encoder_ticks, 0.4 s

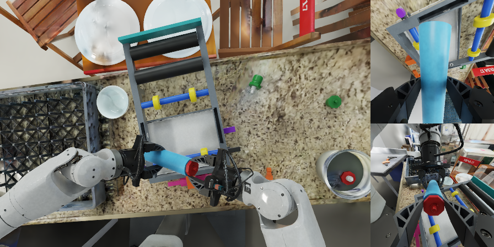R joints -91 46 85 -115 99 -8 57, 348 -139 317, 14 82 -56, 99 -14 5, 44. L joints 140 51 -150 -108 101 -28 42, 369 -29 243, 1 -60 -80, 99 -11 9, 52. Camera 476 -204 1101, 0 12 -99, 1 -99 -12
1011,2575,3017,743,3175,1957,2700,44,3643,2624,346,824,3195,1732,2531,52

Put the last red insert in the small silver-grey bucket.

1062,2567,2975,776,3170,1967,2770,0,3641,2627,345,823,3190,1736,2531,11
